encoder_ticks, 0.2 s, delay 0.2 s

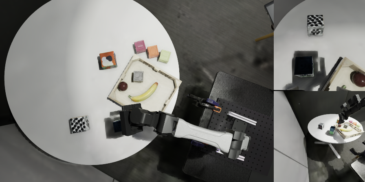R joints 5 126 116 -36 -16 -17, 559 85 177, 64 33 -69, 47 -88 2, 74. Camera 551 -2 1073, 3 -4 -100, -93 -36 -1
2108,3484,3372,1635,1871,1856,74

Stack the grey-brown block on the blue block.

1927,3396,3156,1740,1794,1779,74
